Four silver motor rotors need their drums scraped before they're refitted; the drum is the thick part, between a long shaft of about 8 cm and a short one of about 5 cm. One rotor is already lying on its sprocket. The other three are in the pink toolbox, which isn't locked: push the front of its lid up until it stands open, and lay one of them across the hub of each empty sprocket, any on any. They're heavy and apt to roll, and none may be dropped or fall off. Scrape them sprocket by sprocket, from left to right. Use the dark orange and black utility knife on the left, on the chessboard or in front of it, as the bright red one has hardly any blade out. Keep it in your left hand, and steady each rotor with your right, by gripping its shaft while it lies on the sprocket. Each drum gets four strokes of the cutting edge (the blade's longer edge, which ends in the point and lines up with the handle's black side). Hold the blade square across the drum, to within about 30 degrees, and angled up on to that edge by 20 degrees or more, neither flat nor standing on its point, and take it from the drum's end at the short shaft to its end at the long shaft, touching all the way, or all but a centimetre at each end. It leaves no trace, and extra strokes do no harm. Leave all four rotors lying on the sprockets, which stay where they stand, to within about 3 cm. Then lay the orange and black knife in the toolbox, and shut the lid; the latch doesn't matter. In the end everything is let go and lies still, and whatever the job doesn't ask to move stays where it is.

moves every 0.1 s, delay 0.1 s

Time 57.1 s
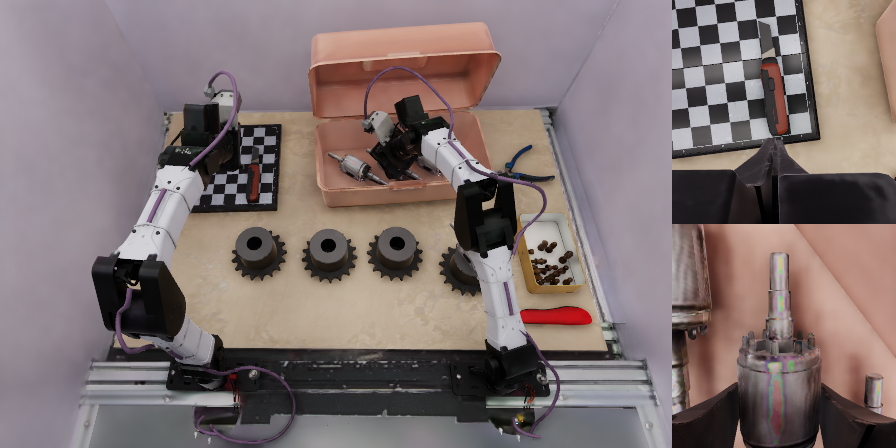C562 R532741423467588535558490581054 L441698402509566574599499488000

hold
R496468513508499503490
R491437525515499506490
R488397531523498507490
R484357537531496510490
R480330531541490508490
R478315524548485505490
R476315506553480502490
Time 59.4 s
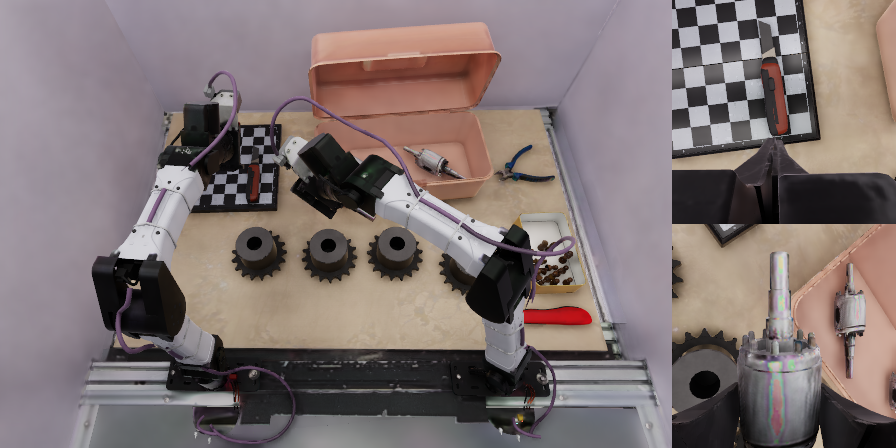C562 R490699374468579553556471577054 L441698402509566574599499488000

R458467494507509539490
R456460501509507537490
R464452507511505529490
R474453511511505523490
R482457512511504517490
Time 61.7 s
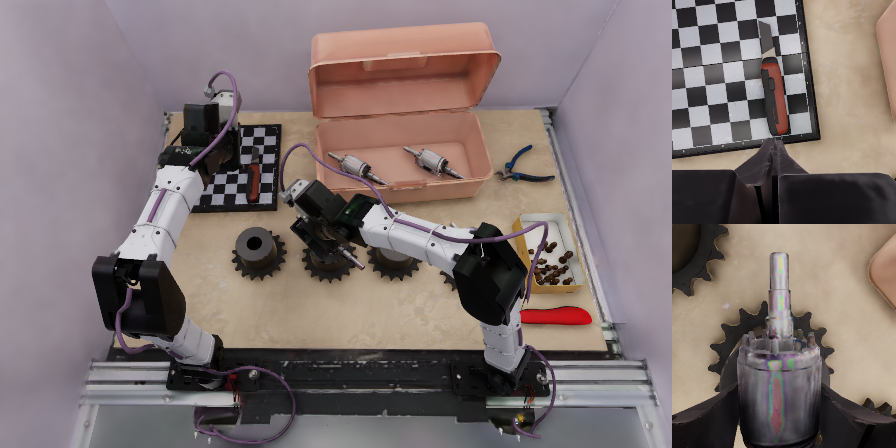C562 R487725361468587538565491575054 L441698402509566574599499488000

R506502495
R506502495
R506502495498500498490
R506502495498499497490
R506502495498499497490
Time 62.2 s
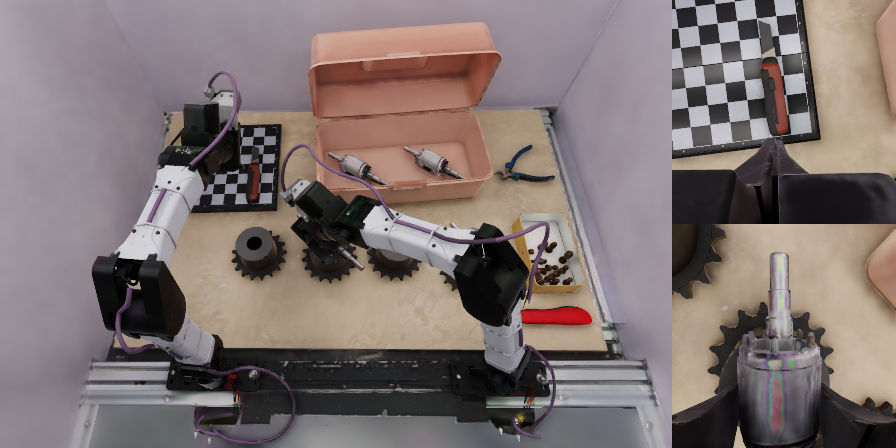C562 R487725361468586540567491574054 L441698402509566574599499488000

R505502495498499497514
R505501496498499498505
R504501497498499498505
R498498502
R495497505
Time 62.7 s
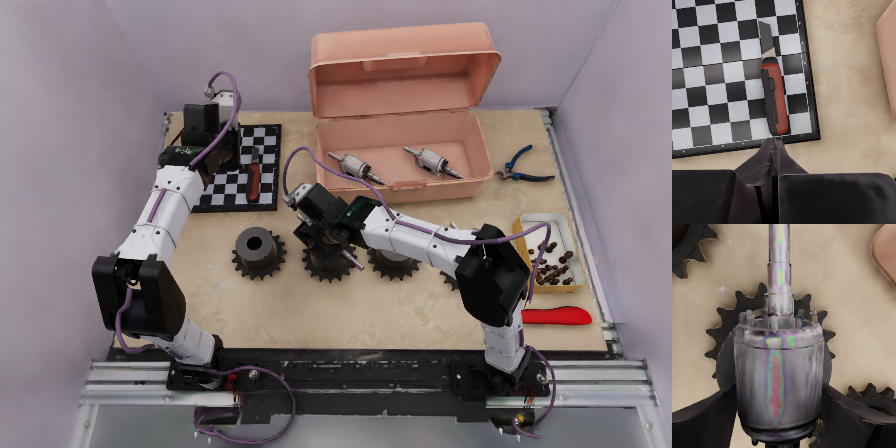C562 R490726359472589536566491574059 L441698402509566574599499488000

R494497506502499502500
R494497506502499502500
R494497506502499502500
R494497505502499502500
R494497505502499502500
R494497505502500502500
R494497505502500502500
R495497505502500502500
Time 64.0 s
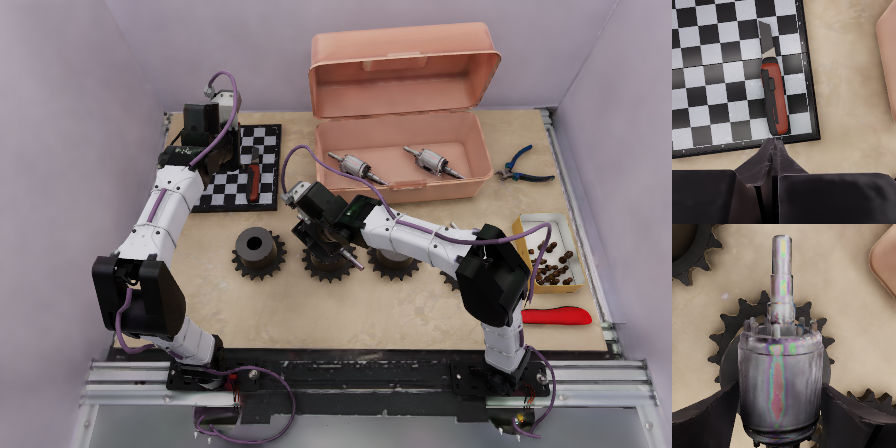C562 R488725360469588537566491575059 L441698402509566574599499488000

R501503500
R501503500
R501502500
hold
hold
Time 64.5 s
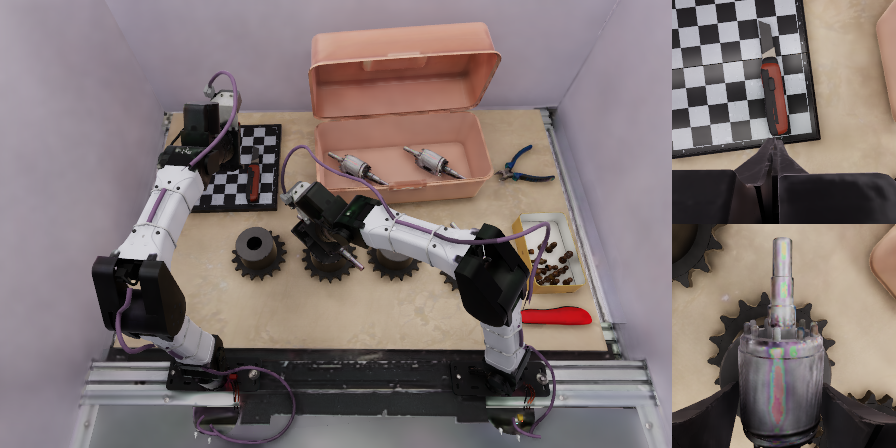C562 R488725360469588537566491575059 L441698402509566574599499488000

hold
hold
R501500500500500500531 L492496500500498500500
R500500500500500500531 L484492500500496500500
R500491499501500502522 L465482499500491500500
R500482498503499504500 L451473498500487500500
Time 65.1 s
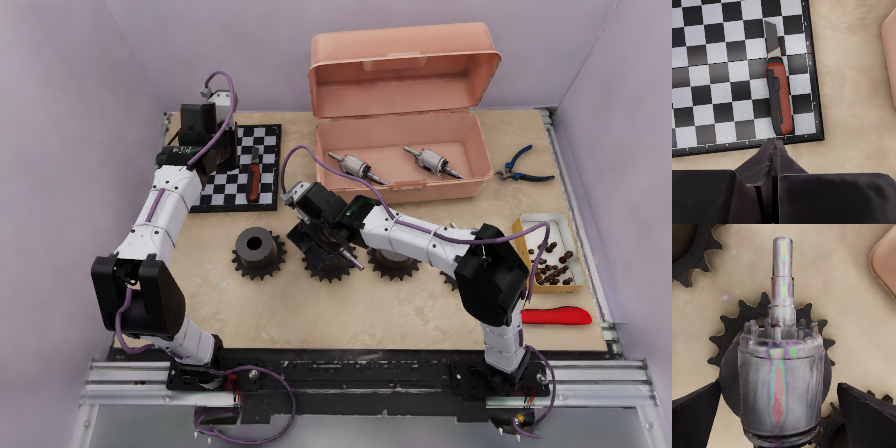C562 R488725360469588537566491575088 L438698402507567574600499491000

R501462497505499508500 L444463498501485500500
R501442495508499512500 L444460497502485500500
R503424499507498517500 L453467495500488500500
R506415503505496519500 L461476494499490500500
R512425519502494516500 L474484495498493500500
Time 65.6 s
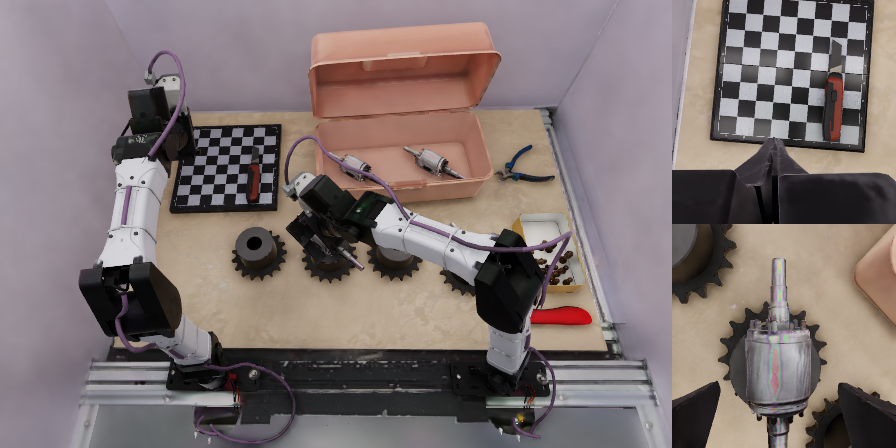C562 R488716360463583541566492575089 L418688402493564576600499509000

R519437535501494512500 L482488495498495500500
R529458553502494507500 L492490496498497500500
R532475560503493503500 L497491498
R529495565503492500500 L499492498
R526509567504492498500 L500492499
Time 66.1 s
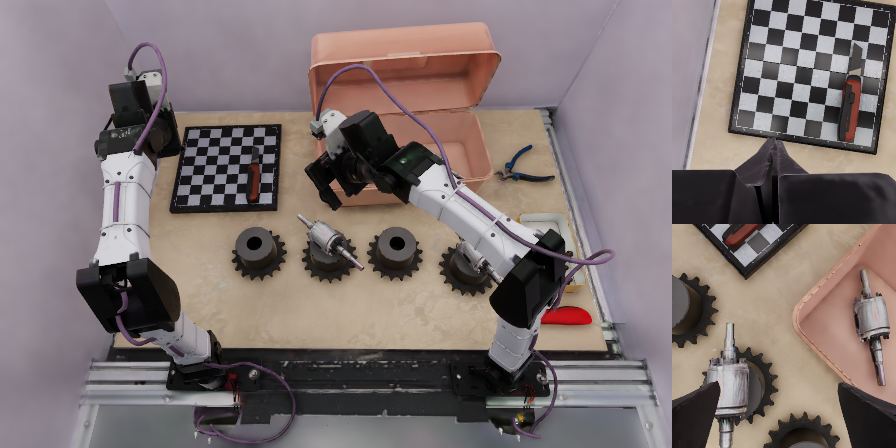C562 R495689381448570549566497575089 L410685402488566574599499516000

R524520566504493499500 L500492499
R522523566505493501500 L500491500
R517531561506492502500 L500492500
R511536557507492503500 L500495500
R505543542506491502500
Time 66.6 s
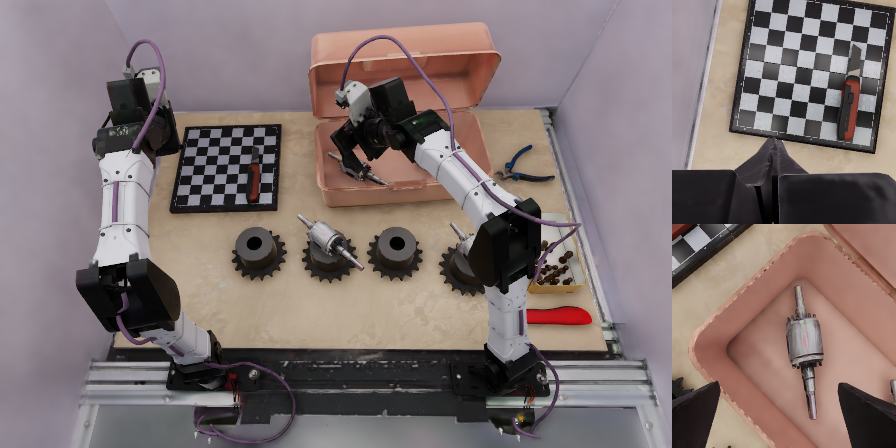C562 R507700408449570549564493576089 L410683401488566574599499516000

R499546530506490502500
R496541518505491502500
R496539510504492502500
R497530506503494502500
R498523505503496503500
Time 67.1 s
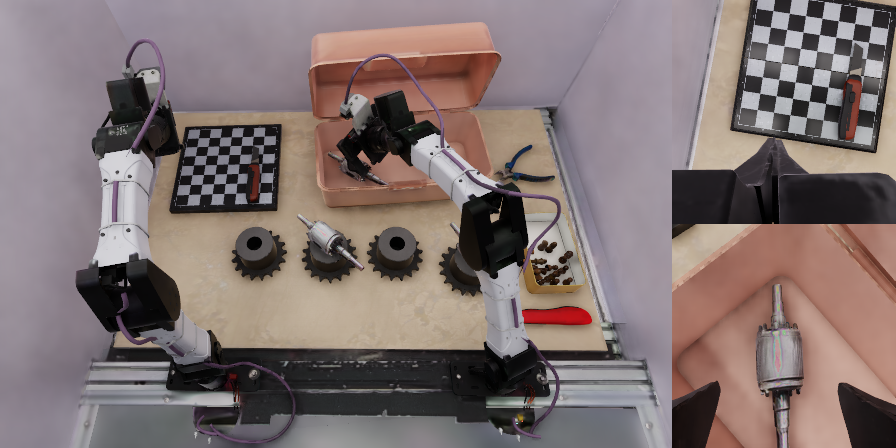C562 R508718417446569548559490581089 L410683401488566574599500517000

R499513503502497503500
R500507502502498503500
R501504501
R501505500
R502505499
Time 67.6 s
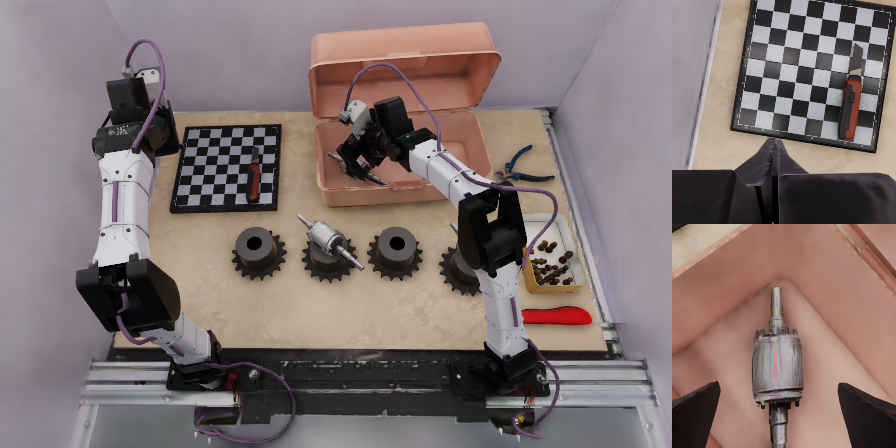C562 R507722418444567549557489581089 L410683401488566574599500517000

R502505498
R502505498
R501503498
hold
R499497500
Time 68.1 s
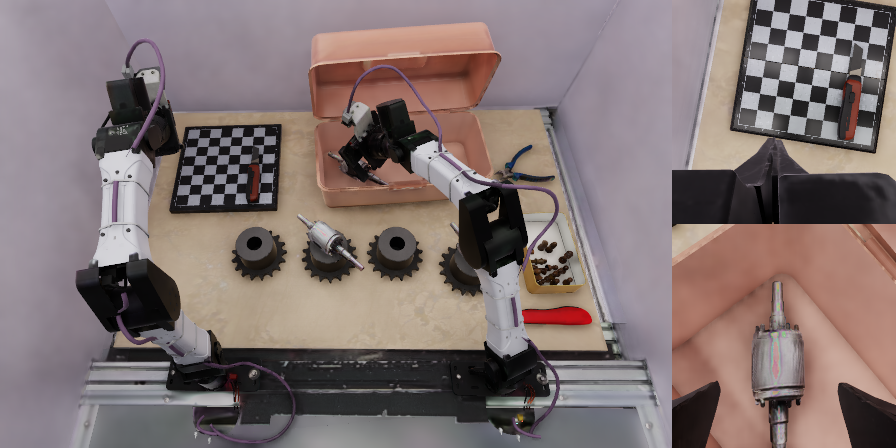C562 R508723418443567548557490582089 L410683401488566574599500517000

R499498500
hold
hold
R499506501499500499485
R498514503498500499485
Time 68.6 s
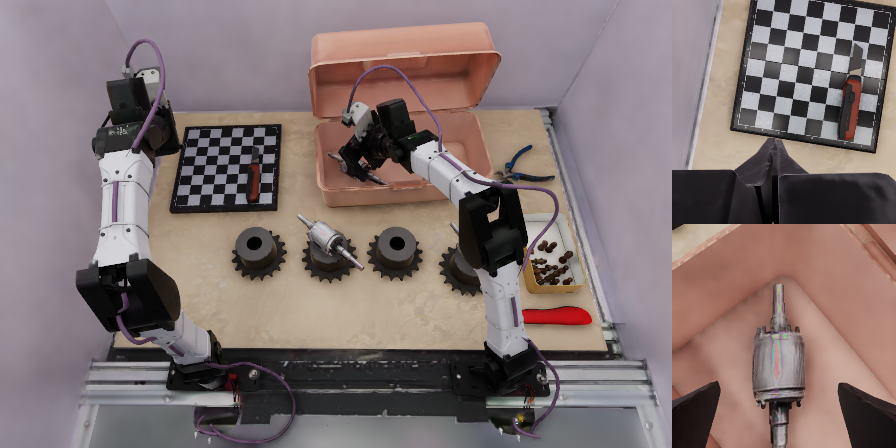C562 R508723418442567547556490582087 L410683401488566574599500517000

R496528506496500498489
R493540508494500497500
R492542510495500497500
R491536509496499498500
R492523507497499499500
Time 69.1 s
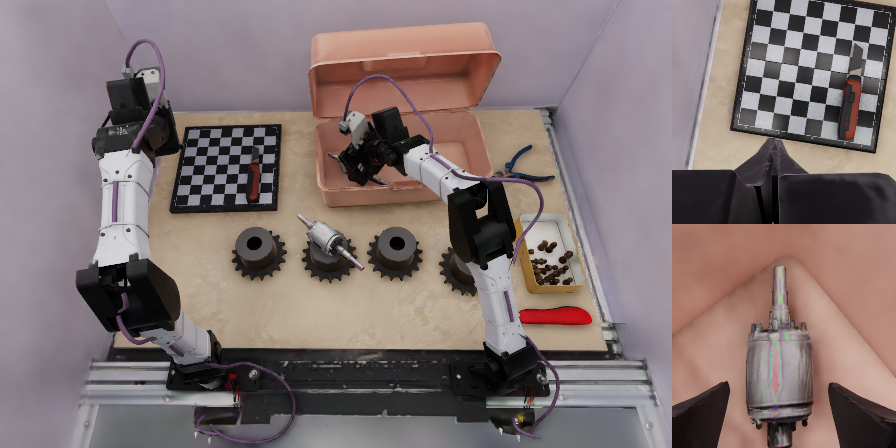C562 R507736420445571543556494583074 L410683401488566574599500517000

R491511508
R492502505
R493498502
R494497502
R494497502
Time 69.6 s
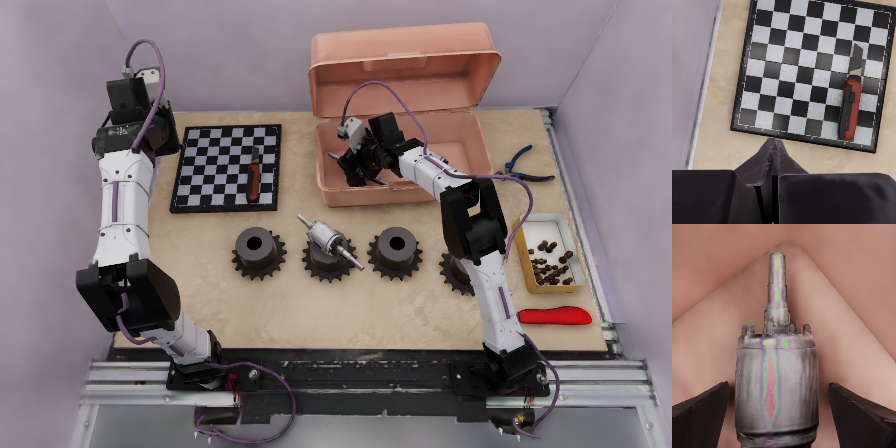C562 R507742421445573541556495583074 L410683401488566574599500517000

R494497502
R494497502
R495497501
R497499500
R499501499
R500502499
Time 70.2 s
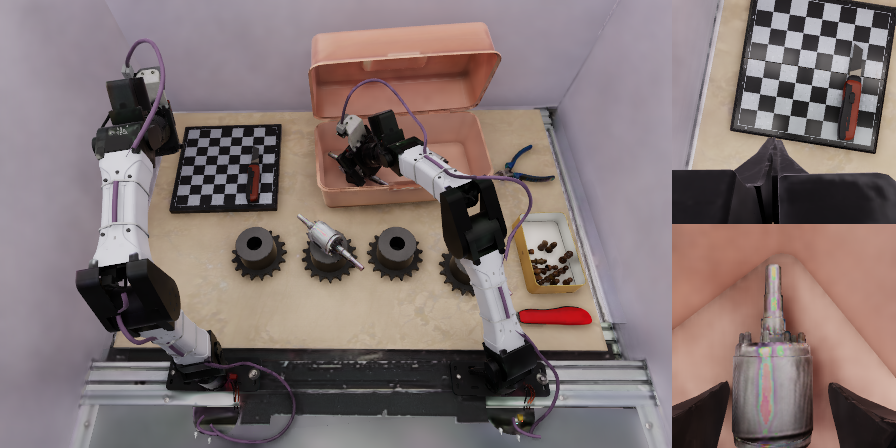C562 R506740422444572542556494583074 L410683401488566574599500517000

R500502498
R500502498
R500501498
R500501498
hold
hold
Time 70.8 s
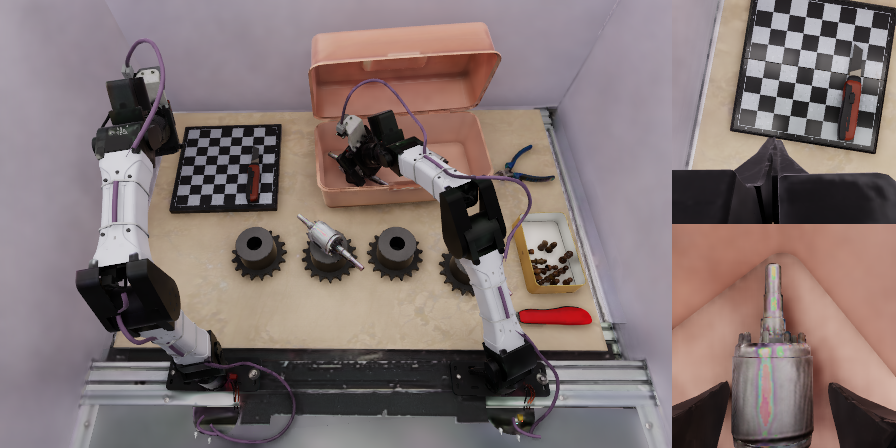C562 R506741422445572542556495583074 L410683401488566574599500517000

hold
hold
hold
R500500500500500499460
R500500500500500499460
R500500500500500499460
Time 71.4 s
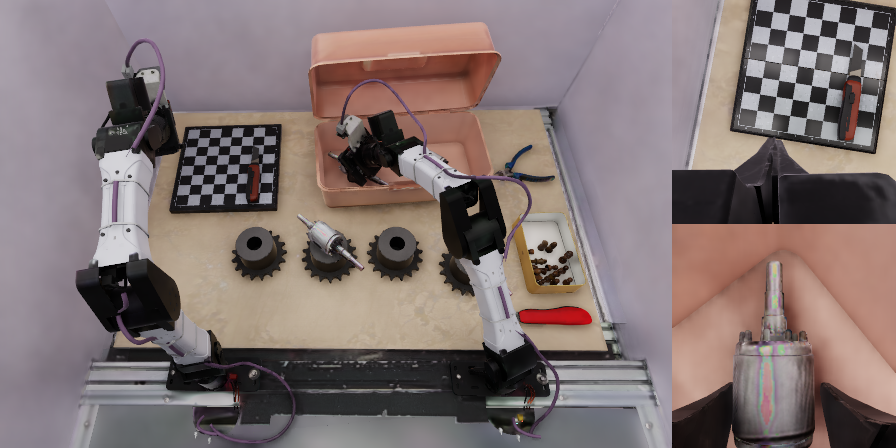C562 R506741422444572541556496583058 L410683401488566574599500517000

R502500503501501499460
R502500503501501499460
R502500503501501499460
R502499502
R501500502
R493460515510500505490
R486421527519499510490
R484375533527497513490
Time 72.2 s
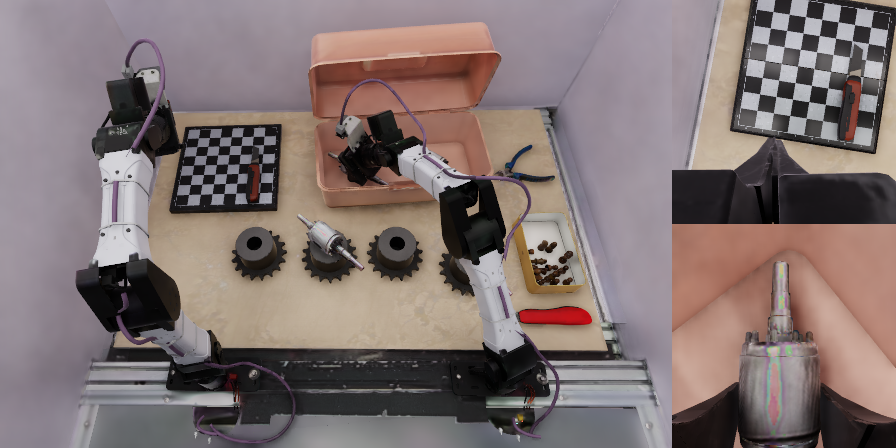C562 R505741421445573540555496583054 L410683401488566574599500517000

R483329539536496517490
R491308533543491516490
R500296526549485515490
R512298507551480510490
R523295492551478507490
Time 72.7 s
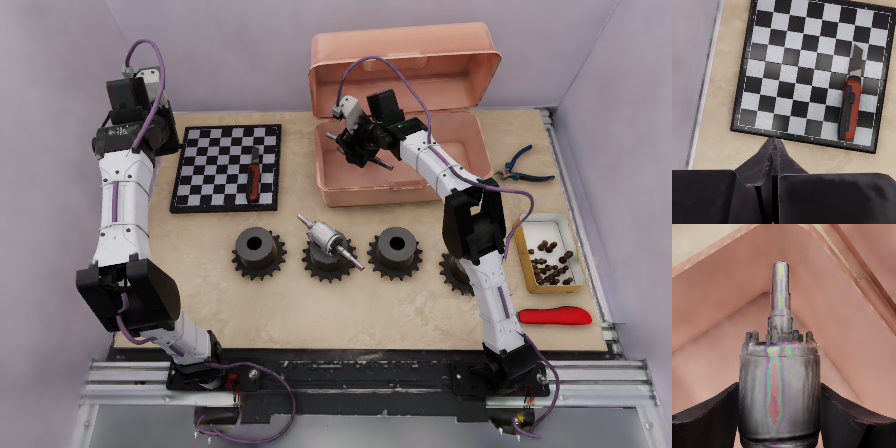C562 R505724426443569545550486585054 L410683401488566574599500517000

R522287480555479506490
R516280470558480507490
R498287455558483509490
R484300442555486510490
R465327432547492513490
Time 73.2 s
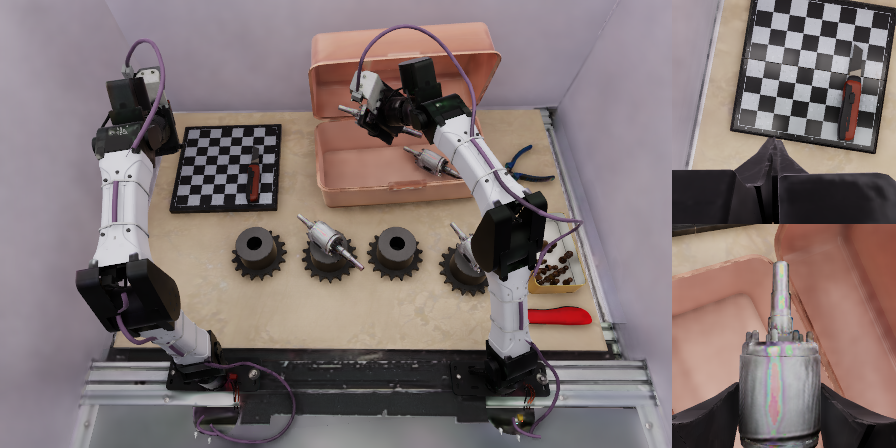C562 R516693421441562552535462586054 L410683401488566574599500517000

R449348429540497515490
R439374432531501519490
R438390438524505522490
R443407447516509525490
R448415454511512527490
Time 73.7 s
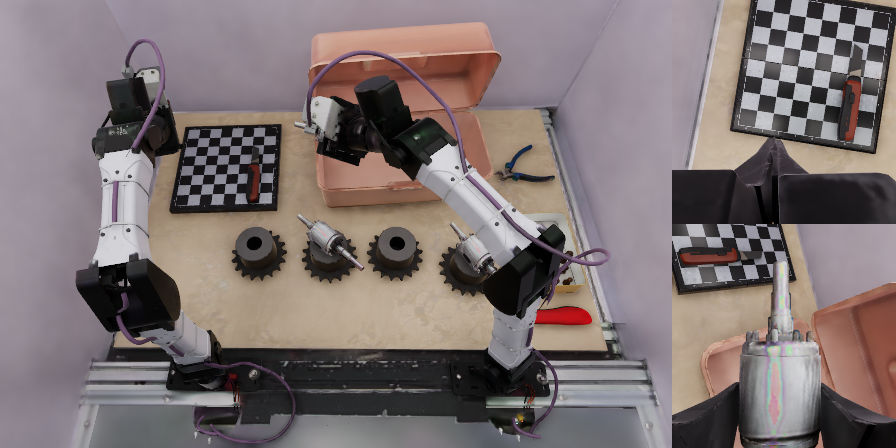C562 R492673391437556554524448582054 L410683401488566574599500517000

R448425464506513530490
R442434472502512532490
R434443481499511534490
R428451483496510535490
R422452488497507544490
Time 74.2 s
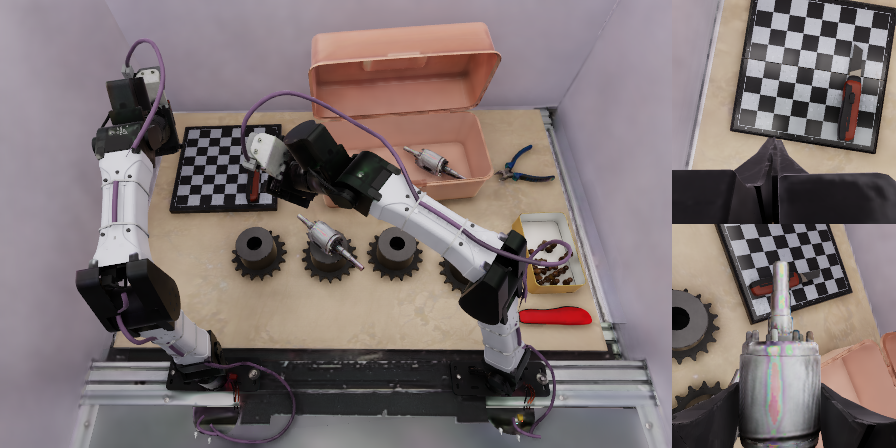C562 R469681372440563550532462587054 L410683401488566574599500517000

R416447493500505554490
R418437499503504558490
R418426505504502560490
R432425508505502551490
R447427507506501541490
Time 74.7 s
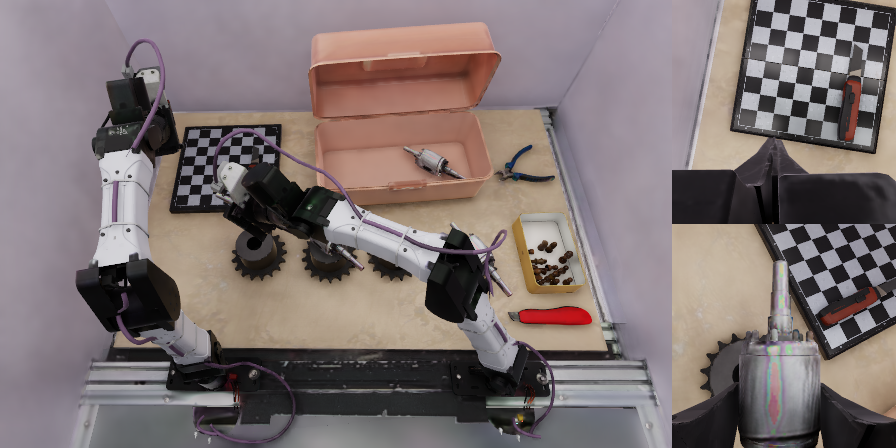C562 R447702366433560543543485589054 L410683401488566574599500517000

R466427505507500532490
R475425505508500528490
R478422506509500526490
R480426506509500524490
R482434506508500522490
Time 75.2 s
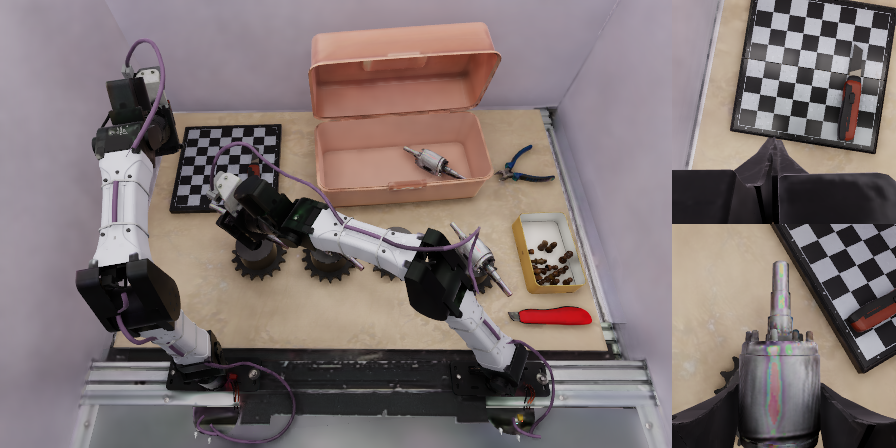C562 R442712365432562540545492589054 L410683401488566574599500517000

R483443505506500519490
R484449504506500518490
R484453504505500516490
R484453504505500516490
R483452505505500516490
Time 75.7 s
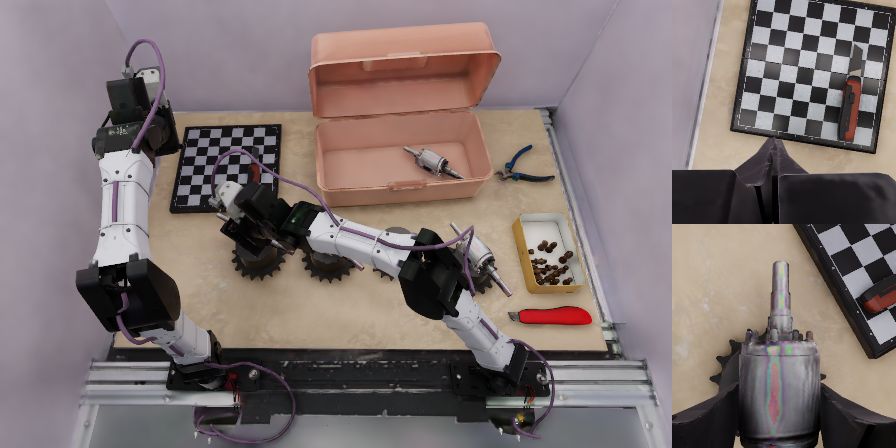C562 R444721363438569537544492589054 L410683401488566574599500517000

R483451505505500517490
R483451505505500517490
R484455505505500515490
R486461504504501514490
R493481500501501508490
R500502495497500501490
R500501495497500502490
R500500495497500502490
R500500496497500502490
R500500496498500502490
R500500496498501502490
R500500496
R500500496
R500500496
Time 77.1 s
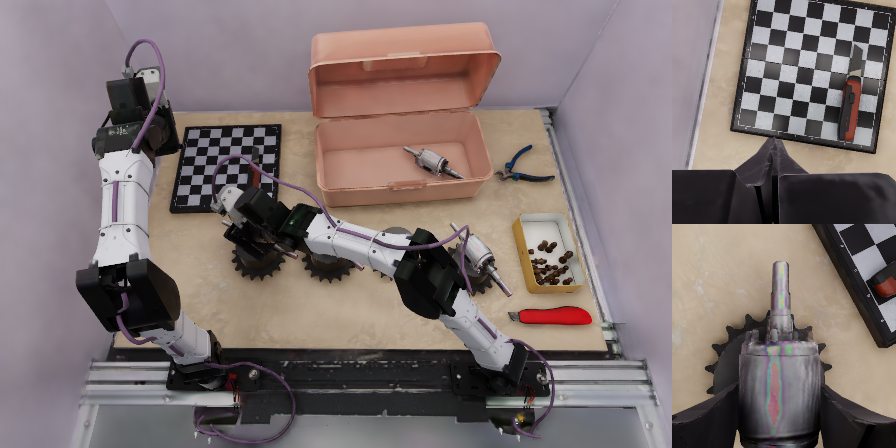C562 R446725363441572535544493589054 L410683401488566574599500517000

R500500496
R500500496
R501500497
R500500497
R500500497
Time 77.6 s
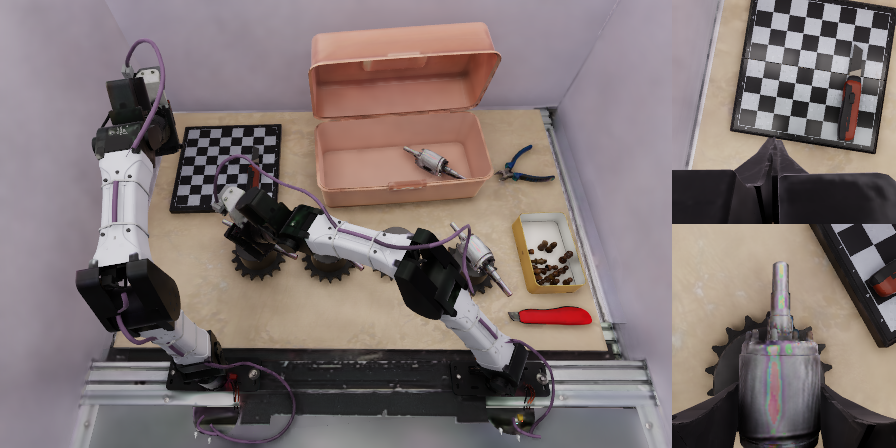C562 R446725363440571536545493589054 L410683401488566574599500517000

R500500496498499500514
R500500497498499500505
R500500497499499499505
R501499500
hold
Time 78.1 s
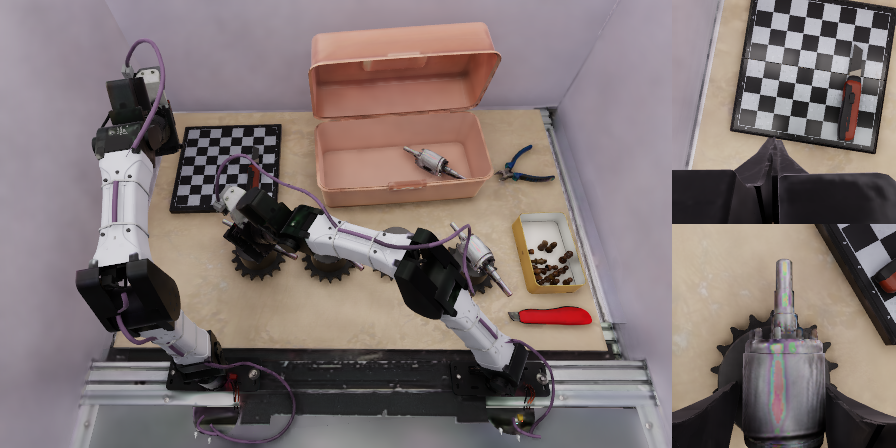C562 R446725362439572535546497589059 L410683401488566574599500517000

hold
hold
hold
R500498500
R499497501
R498496501
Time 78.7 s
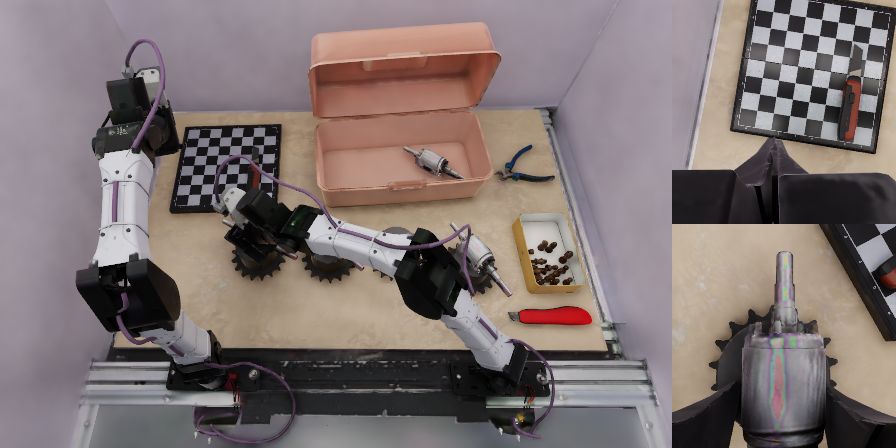C562 R446726362441573534546495589059 L410683401488566574599500517000

R497496501
R497496501
R497497502
R498498503
R498498503
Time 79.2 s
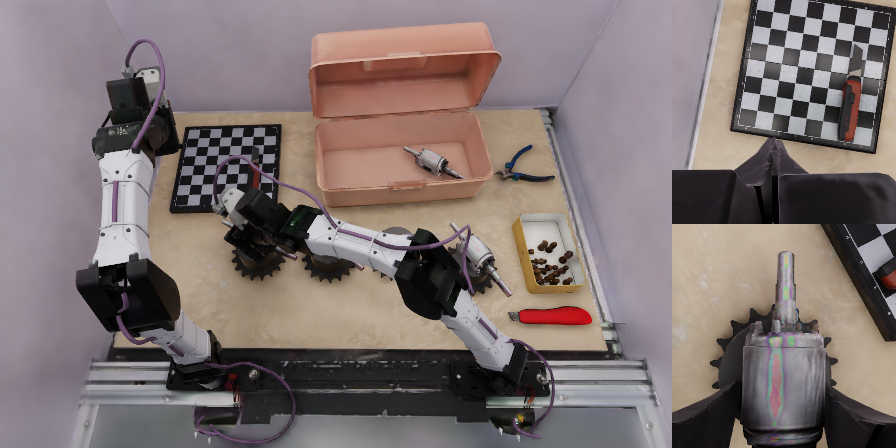C562 R446725361441573534545495589059 L410683401488566574599500517000

R498498503
R498498503
R498498503
R498498503
R500500501500500501531
R501501499500500500531
R504493498500500501522
R507484496501500501500
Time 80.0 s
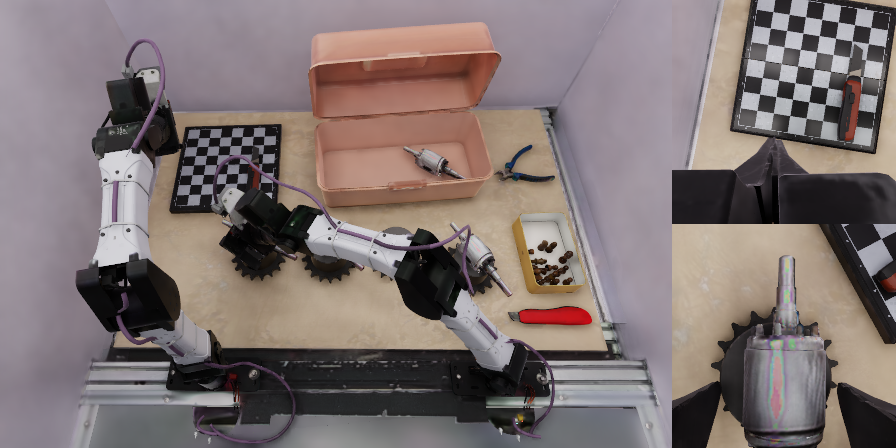C562 R446725361440573534545495589088 L410683401488566574599500517000

R511464494502500504500
R516444493504500507500
R530426494503497509500
R541417498502495510500
R558426508501493508500
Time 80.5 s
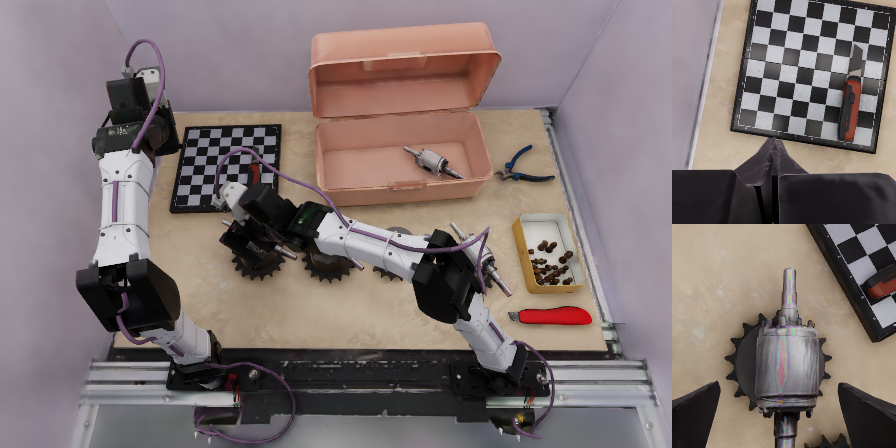C562 R448711358435567535543495590089 L410683401488566574599500517000

R572443519500493504500
R584467532500496498500
R586483536500497495500
R583494535501497493500
R581497533502498492500
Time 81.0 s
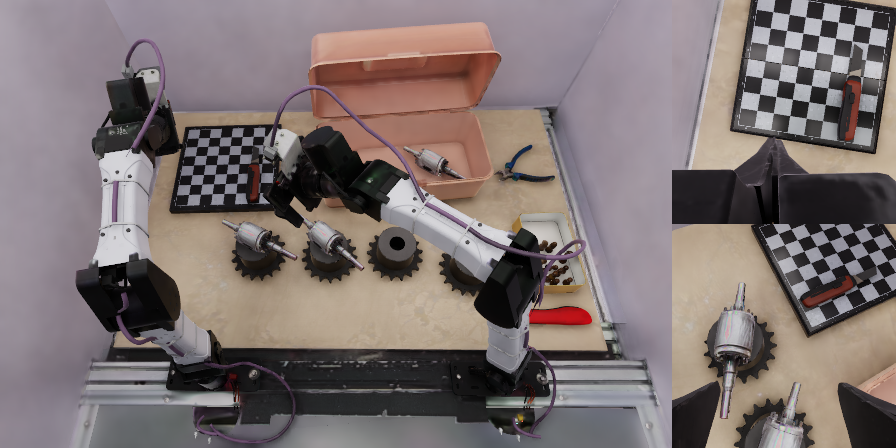C562 R472685370427557537540494591089 L410683401488566574599500517000

R581499535502499492500
R581499536503500492500
R582502538502501492500
R581505539501502492500
R579508539500503492500
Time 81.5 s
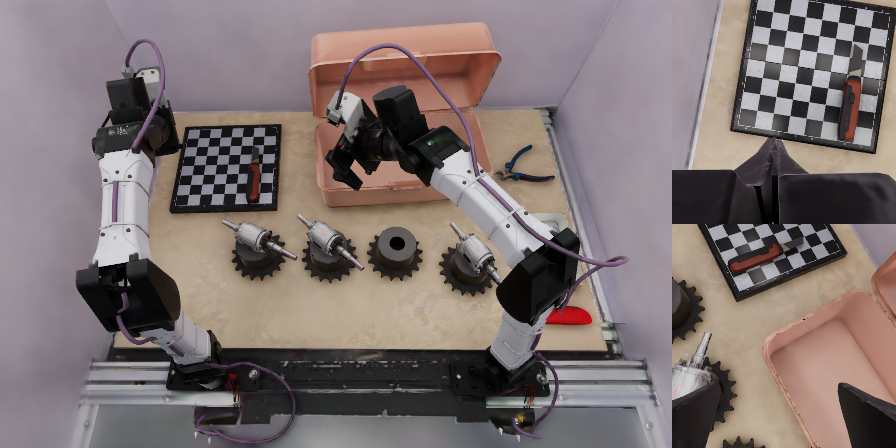C562 R502681389432559544544485588089 L410683401488566574599500517000

R576509540500503492500
R573522541497504492500
R571539541493505491500
R569557538488505490500
R567565535486506490500
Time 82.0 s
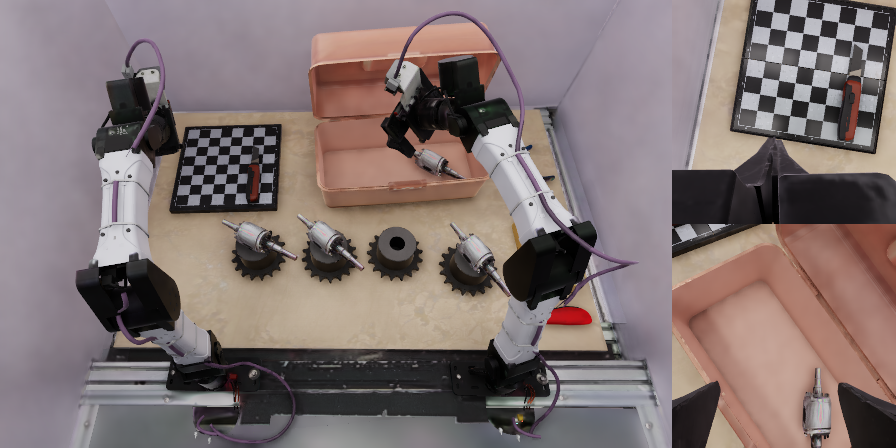C562 R530681408442561554551476583089 L410683401488566574599500517000

R561571530485505491500
R556575524485505492500
R548574518485505493500
R542571514486505494500
R532561509489504496500
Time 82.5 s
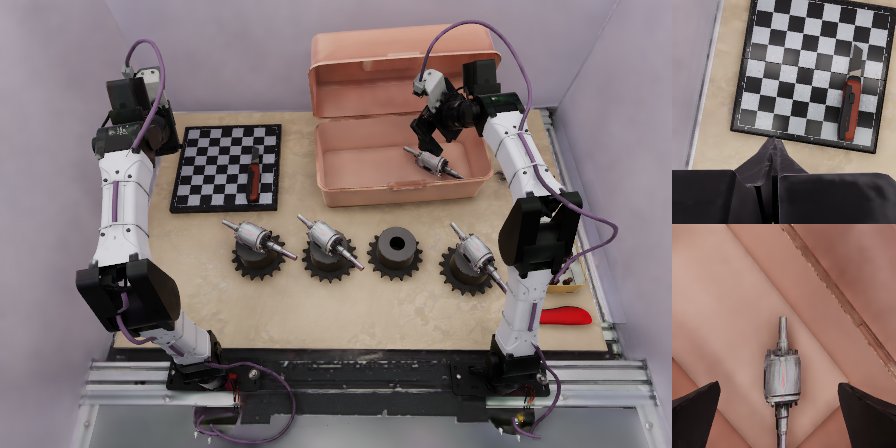C562 R551704421453573549556481581089 L410683401488566574599500517000

R525554505492503496500
R518542501495502498500
R514538498496502498500
R512533496495502499500
R512527496495502499500
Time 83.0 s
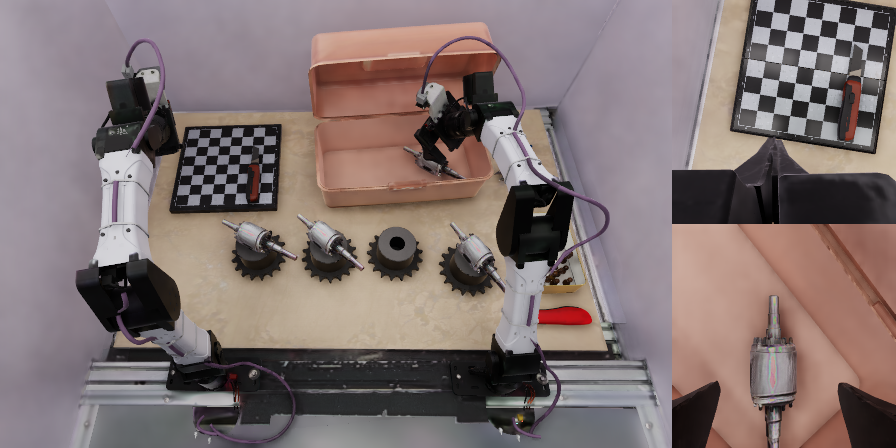C562 R555717424455576547556483581089 L410683401488566574599500517000

R512522496495502499500
R512522495494502499500
R512523494494502499500
R512523494494502499500
R511521493494502499500
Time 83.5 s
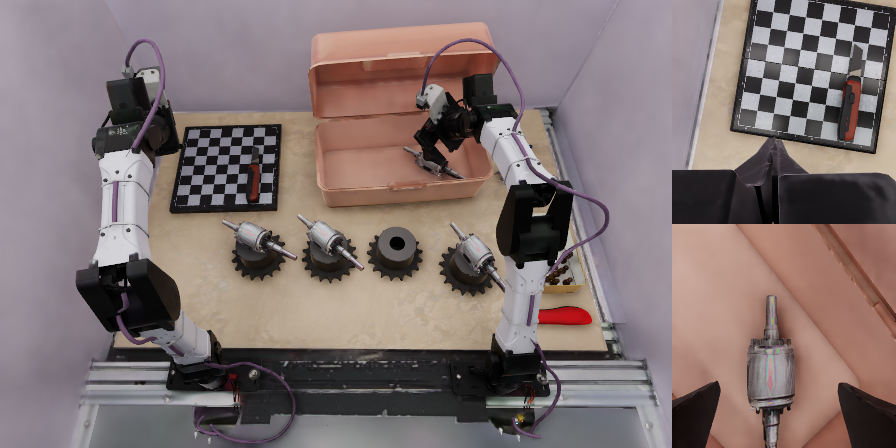C562 R556718424455576547556483581089 L410683401488566574599500517000

R508516494495502499500
R504508496497501500500
R500501498
R499499498
R499499498
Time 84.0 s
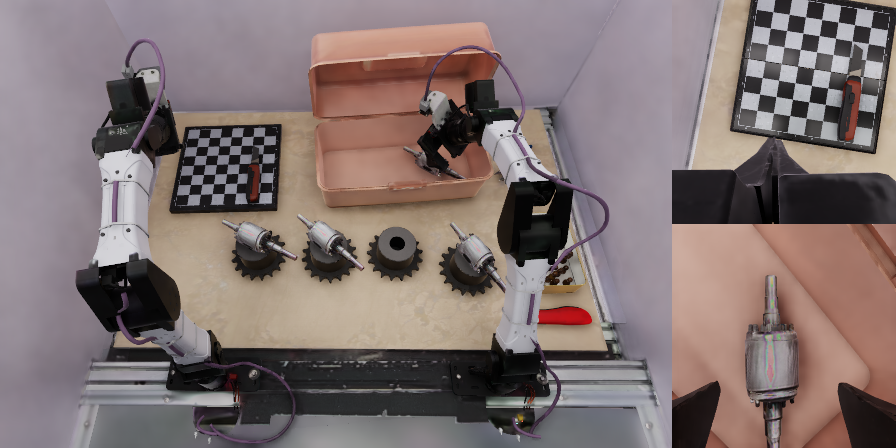C562 R558723423457578545558486580089 L410683401488566574599500517000

R499499498
R499499498
R499499498
R499499498
R499499498
R499499498
R499499499
R499498499
R499498500
R499498500
R499505501499500500485
R498513502497500500485
R497527503495499500489
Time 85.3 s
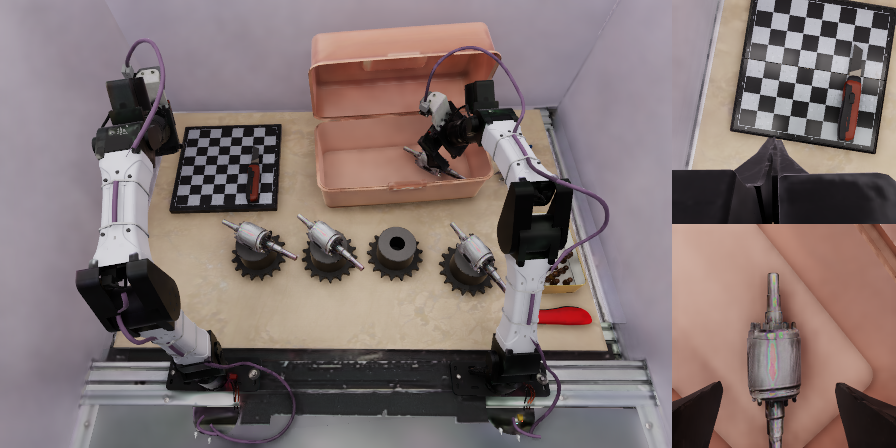C562 R558724423457579544558487580080 L410683401488566574599500517000

R496540505493499499500
R495545507492499499500
R494540508494499499500
R494526509497499500500
R495515509499499500500
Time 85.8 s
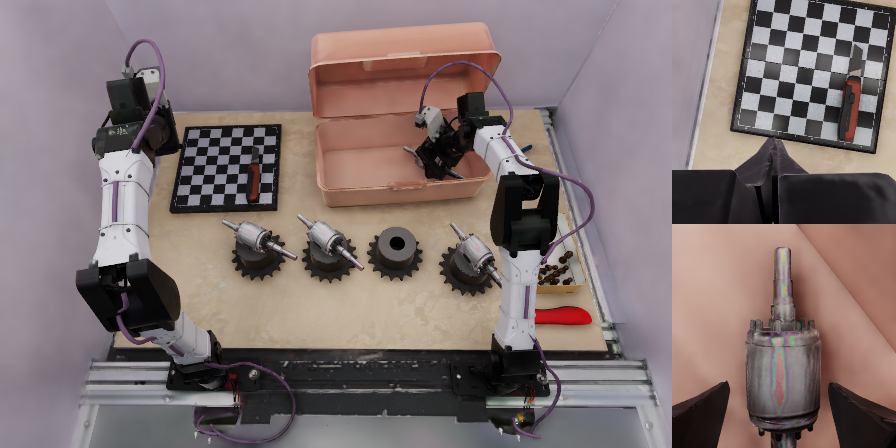C562 R558739422458584535558495582074 L410683401488566574599500517000

R496504510
R495499509
R496498507
R495498506
R496499506
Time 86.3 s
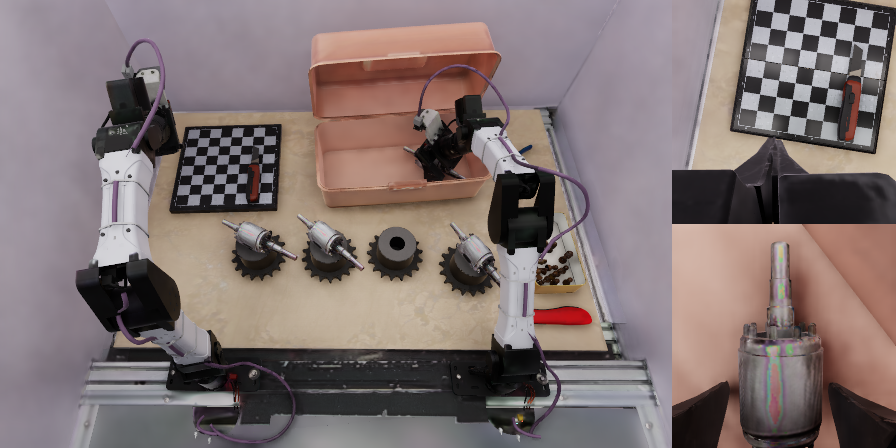C562 R558741423458584534558496582074 L410683401488566574599500517000

R495500505
R497500505
R498501503
R498501501
R498500499
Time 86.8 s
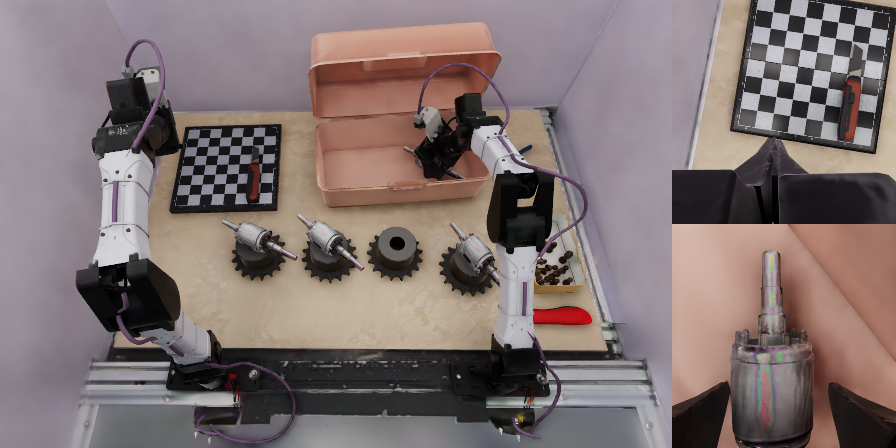C562 R558741425458583535558495581074 L410683401488566574599500517000

R498500499
R498500499
hold
hold
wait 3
R500500500500500500460
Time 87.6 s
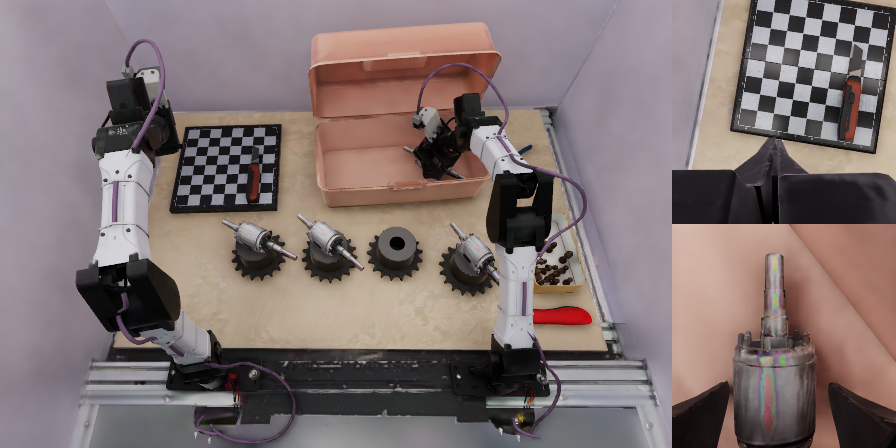C562 R558741425457584535557495582074 L410683401488566574599500517000

R500500500500500500460
R500500500500500500460
R502500501501500499460
R502500502501500499460
R502500501501500499460
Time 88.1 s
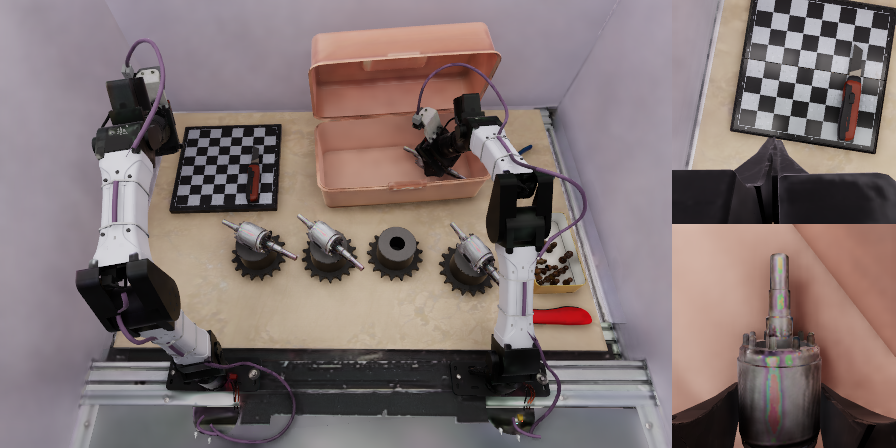C562 R557741425457583534557496582054 L410683401488566574599500517000

R502500501
R502500501
R498469514509500501490
R495439526516499503490
R491401532523498504490
R488362539530497504490
R481340534538495499490
R474330526543493493490
R469334506545492486490
